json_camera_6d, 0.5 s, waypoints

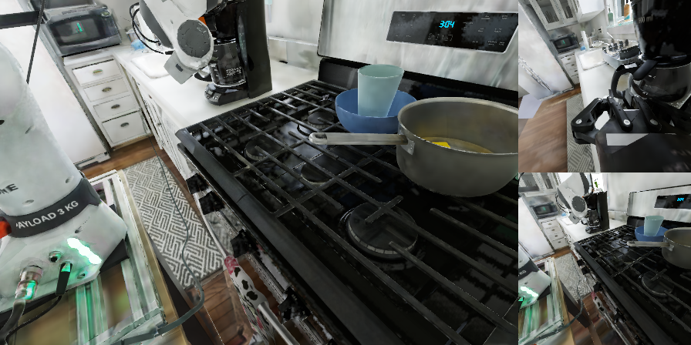R -212 -367 836, -23 -27 93, 97 -7 22, 35. Camera 356, -13 -78 -61
{"arm": {"position": [-0.212, -0.367, 0.836], "rotation": [-0.001, -0.960, -0.280, 0.973, -0.065, 0.222], "gripper": 0.035}}

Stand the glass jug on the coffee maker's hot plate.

{"arm": {"position": [-0.216, -0.372, 0.830], "rotation": [0.017, -0.958, -0.286, 0.970, -0.054, 0.237], "gripper": 0.035}}
